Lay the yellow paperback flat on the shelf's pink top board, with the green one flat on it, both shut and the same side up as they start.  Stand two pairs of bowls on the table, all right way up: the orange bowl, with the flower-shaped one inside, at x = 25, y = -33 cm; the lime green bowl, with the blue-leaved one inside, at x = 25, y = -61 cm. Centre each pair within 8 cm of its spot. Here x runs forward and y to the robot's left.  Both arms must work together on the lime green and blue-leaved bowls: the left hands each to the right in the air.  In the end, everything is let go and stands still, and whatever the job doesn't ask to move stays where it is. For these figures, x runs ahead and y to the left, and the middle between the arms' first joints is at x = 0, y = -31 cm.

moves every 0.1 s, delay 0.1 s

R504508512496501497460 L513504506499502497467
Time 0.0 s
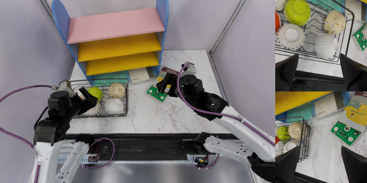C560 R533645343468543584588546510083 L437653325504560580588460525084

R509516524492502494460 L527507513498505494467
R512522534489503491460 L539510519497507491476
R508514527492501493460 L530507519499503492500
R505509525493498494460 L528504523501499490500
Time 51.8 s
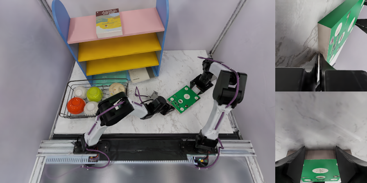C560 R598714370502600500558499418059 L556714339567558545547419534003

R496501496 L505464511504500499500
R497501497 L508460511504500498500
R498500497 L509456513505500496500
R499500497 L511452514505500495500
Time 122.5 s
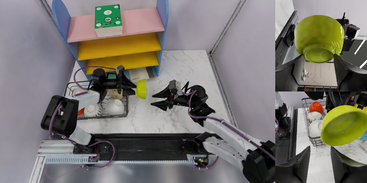C560 R516653326402501518518500598040 L497655342600502501502400503059

hold
hold
hold
hold
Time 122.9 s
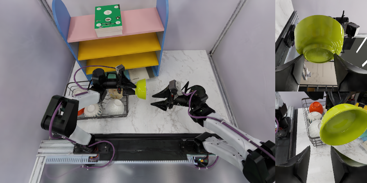C560 R516653326402501518518500598040 L497655342600502500502400501059

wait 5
R490498502
R482497502500500501500
R476496504
R478490508502502503500
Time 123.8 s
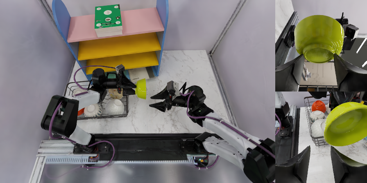C560 R514656324401503515515503599040 L497655342600502501502400501059

R485483512504504504500
R487476512506504505500
R488475512507504505500
R487477511506503505500
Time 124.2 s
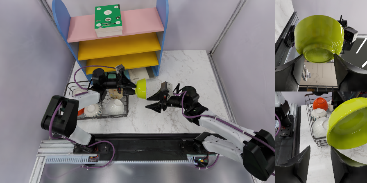C560 R509658324401505515515505599040 L497655342600502501502400501059

R487480511505503505500
R486479510505502505500
R485478509506502505500
R488479508505501505500
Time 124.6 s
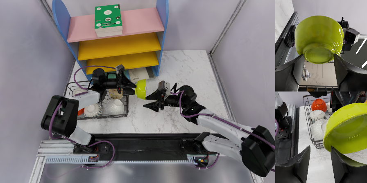C560 R506657325401505516516505599040 L497655343600502501502400501059

R491480507505502504500
R494481507505502504500
R495481506505502504500
R496481506505501504500
